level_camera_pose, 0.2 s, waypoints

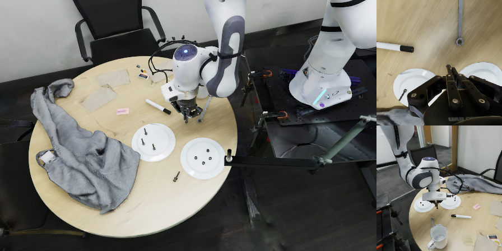R -9 834 565, 0 100 0, 90 0 -43, 7. Camera 925, 0 85 53, 100 0 0
R498708391500600500590500457007

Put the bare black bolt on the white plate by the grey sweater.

R491709386501600500582500443000
